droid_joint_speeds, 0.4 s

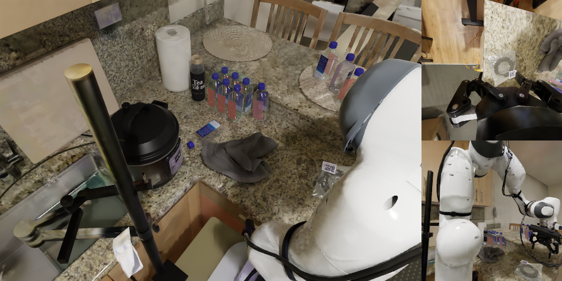R joints -5 0 -11 -135 15 130 -25, 470 -94 187, -4 20 -98, 0 98 20, 88. Camera -211 70 890, 53 39 -75, 59 -81 0

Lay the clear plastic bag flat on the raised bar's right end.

[-0.02, 0.40, 0.18, 0.05, 1.26, 0.04, -0.50, 0.00]
